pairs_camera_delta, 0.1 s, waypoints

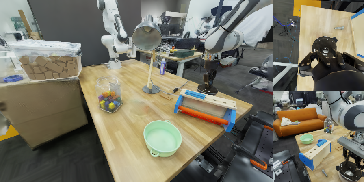R 499 -42 747, 12 92 36, -79 31 -52, 54. Camera 437, -2 -87 -49

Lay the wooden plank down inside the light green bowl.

position x=+0 y=-1 z=+2 rotation rx=+0.1 ry=-0.3 rz=+0.0
